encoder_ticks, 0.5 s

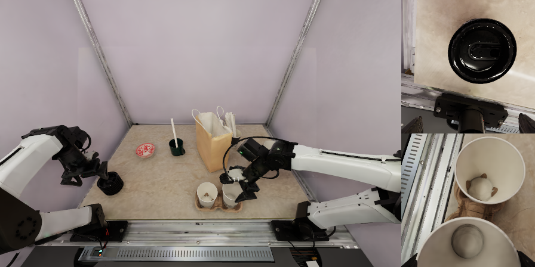R joints 52 72 51 -47 -25 -45, 110 -138 139, -14 53 -84, 97 22 -2, 87. L joints 18 63 58 -85 0 0, 144 445 159, -1 0 -100, 30 -95 -1, 94. Camera -155 -4 663, 77 0 -64, 0 -100 0
2645,2864,2630,1512,1759,1533,87,2249,2767,2710,1081,2047,2045,94

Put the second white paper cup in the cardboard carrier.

2643,2860,2582,1565,1755,1532,85,2249,2767,2710,1081,2047,2045,94
